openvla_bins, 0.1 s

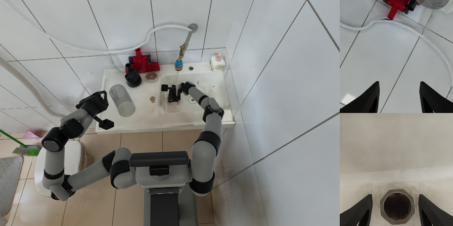R 0 -102 1295, -48 40 78, 4 -88 48, 49. L -280 -72 750, 9 -59 80, -87 35 36, 41. Camera 1028, -2 -47 -88

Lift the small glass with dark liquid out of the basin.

128 129 128 128 127 129 126 130 125 127 123 142 124 118
